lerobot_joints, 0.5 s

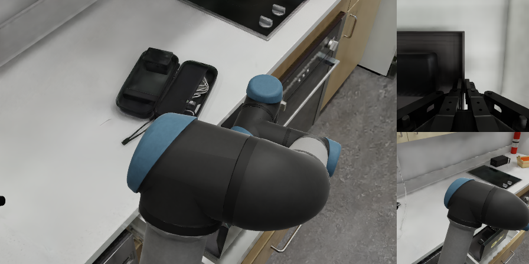R joints -203 -58 101 -133 -90 -75, 615 -120 -83, 0 0 -100, 78 -63 0, 4. Camera -118 38 952, 64 -1 -77, -2 -100 0
{"j1.pos": -203.4, "j2.pos": -58.2, "j3.pos": 100.8, "j4.pos": -132.5, "j5.pos": -90.0, "j6.pos": -74.7, "grip.pos": 5}

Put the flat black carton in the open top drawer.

{"j1.pos": -203.4, "j2.pos": -54.8, "j3.pos": 102.0, "j4.pos": -137.0, "j5.pos": -90.0, "j6.pos": -74.7, "grip.pos": 0}
